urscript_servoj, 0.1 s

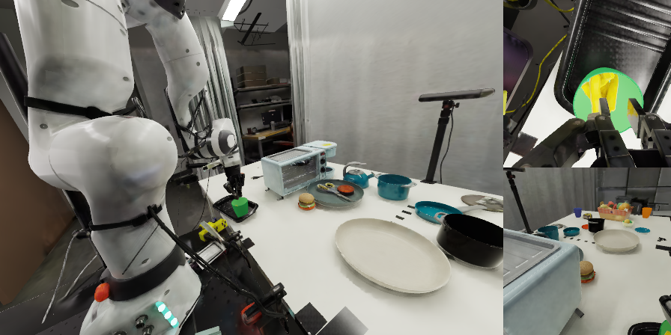R joints 41 13 4 -150 -5 163 108, 302 313 108, 1 0 -100, 85 53 1, 24. Camera 100 -331 457, 39 86 -32, 87 -46 -16
servoj([0.7203, 0.2226, 0.0628, -2.6094, -0.0865, 2.8510, 1.8841])
rq_move(186)

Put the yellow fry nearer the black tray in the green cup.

servoj([0.6675, 0.0062, 0.0718, -2.6570, -0.0023, 2.6762, 1.7477])
rq_move(172)
